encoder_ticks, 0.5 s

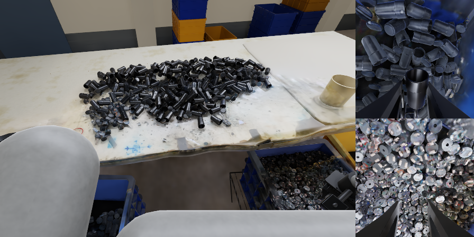R joints -48 85 -86 -94 -33 -17 -31, 276 -425 390, -1 1 -100, 85 52 0, 33. L joints -5 74 -79 -83 -85 6 -19, 93 421 191, 2 19 -98, -36 92 17, 29. Torso joints 520. Base. Camera 65 58 972, 71 0 -71, 0 -100 0
1500,3016,1064,978,1675,1853,1698,33,1990,2886,1155,1104,1078,2115,1830,29,520,0,0,2048

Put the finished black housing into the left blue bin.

1500,3016,1064,978,1675,1853,1698,33,2059,2753,1254,1295,1042,2078,1890,0,520,0,0,2048
